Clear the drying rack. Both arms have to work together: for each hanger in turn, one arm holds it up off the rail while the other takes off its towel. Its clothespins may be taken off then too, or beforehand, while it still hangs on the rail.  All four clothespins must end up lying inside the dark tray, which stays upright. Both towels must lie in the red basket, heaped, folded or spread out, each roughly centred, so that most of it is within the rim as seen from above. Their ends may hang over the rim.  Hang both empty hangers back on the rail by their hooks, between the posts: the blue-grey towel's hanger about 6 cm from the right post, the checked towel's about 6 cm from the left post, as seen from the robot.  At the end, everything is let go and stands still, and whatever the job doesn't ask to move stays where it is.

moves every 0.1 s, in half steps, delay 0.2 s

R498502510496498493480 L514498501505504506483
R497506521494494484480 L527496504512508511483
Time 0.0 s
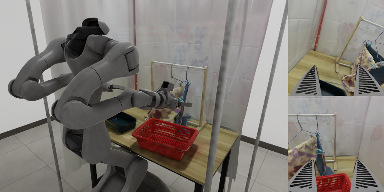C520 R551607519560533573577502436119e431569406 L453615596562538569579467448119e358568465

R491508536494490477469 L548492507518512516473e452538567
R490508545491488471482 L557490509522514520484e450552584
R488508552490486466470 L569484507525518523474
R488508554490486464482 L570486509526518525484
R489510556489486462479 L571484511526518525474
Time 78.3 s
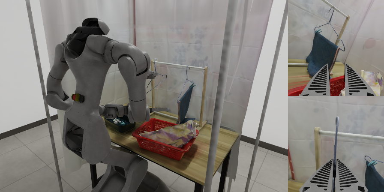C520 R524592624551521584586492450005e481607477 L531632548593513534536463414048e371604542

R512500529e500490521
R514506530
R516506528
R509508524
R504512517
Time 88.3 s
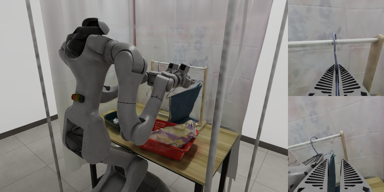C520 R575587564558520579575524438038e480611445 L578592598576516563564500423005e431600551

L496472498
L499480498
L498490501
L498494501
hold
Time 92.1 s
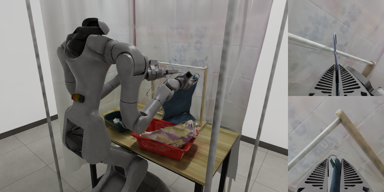C520 R587591597562504578556568453038e478609468 L558583604590502544540458419005e401608548

hold
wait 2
R506498510497502497495
R512498524495504494495
R521494535494506492494
R525494539495508491500
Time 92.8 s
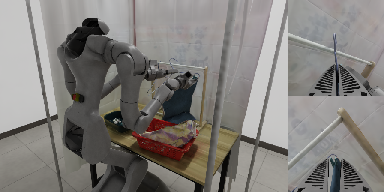C520 R587591598562504578557566451035e479609469 L558583604590502543540458419005e401608548

R525492536496506493500
R523494530498504494500
R517494520
R509496514
R504496505499500498474e513500500
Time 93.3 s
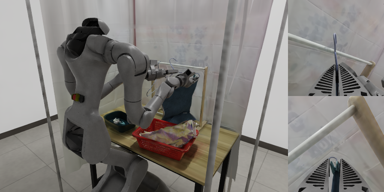C520 R593591606566503575558561446031e483607476 L558583604590502543540458419005e401608548

R501496502499500498474e510502497
R502496499500500500490
hold
hold
hold
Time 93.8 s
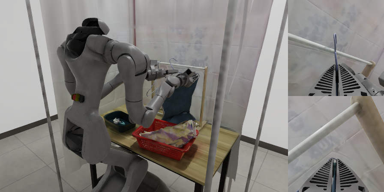C520 R593590607566503575558561446008e485607477 L558583604590502543540458419005e401608548

R499492493
R498484486
R495482473
R495482463
R495488463
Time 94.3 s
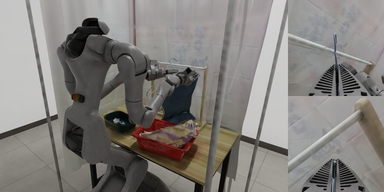C520 R593587606566503575559561446008e485607476 L558583604590502543540458419005e401608548

R494498468
R497502474
R499504477
R500504482
R500506484
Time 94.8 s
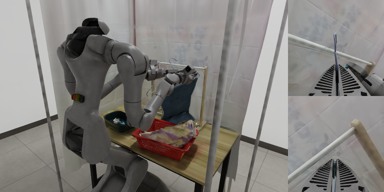C520 R590583600566502575559561447008e483609472 L558583604590502543540458419005e401608548

R500506484
R500506482
R500506482
R503506487
R504508492
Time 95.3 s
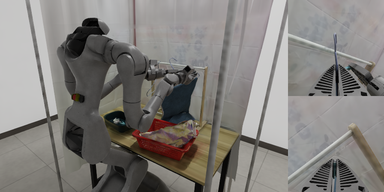C520 R589583597566502575559561447008e482609470 L558583604590502543540458419005e401608548

R505506493
R506506495
R505506496
R505506496
R503506497
R503504497
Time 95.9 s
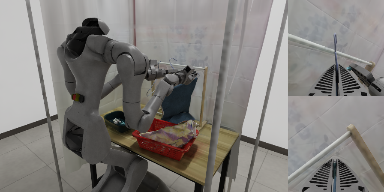C520 R589583596566503575559561446008e482609469 L558583604590502543540458419005e401608548

hold
hold
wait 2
R483510483498494494500
R468518465497486490500
R456524454495482488500
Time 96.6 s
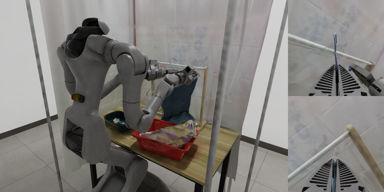C520 R589584595566503575559560446008e482610467 L558583604590502543540458419005e401608548

R450528450494480487500
R450528453493480488500
R450528450493480488500
R448528450494478487500
R446530448493478485500
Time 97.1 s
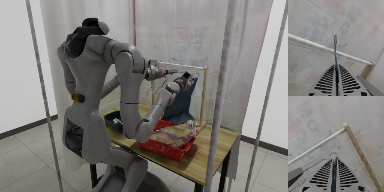C520 R579589584554500584572552454008e481611448 L558583604590502543540458419005e401608548

R462520464497486490500
R460518465497486490500
R456518456495482488500
R448526447493480485500
R460520465495486491500
